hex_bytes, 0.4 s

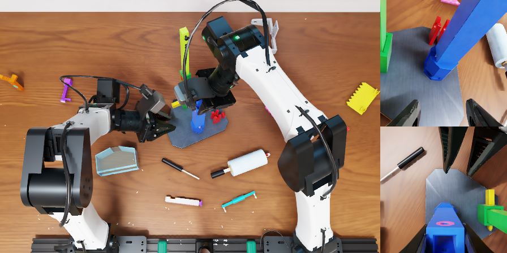R 22 745 316, -43 88 -20, -42 0 91, 26. L -60 831 302, 87 47 11, 32 -39 -86, 37. Camera 909, 0 94 33, 100 0 0

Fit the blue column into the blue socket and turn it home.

7FB7FC8068078107F9FFF800800800800800800984
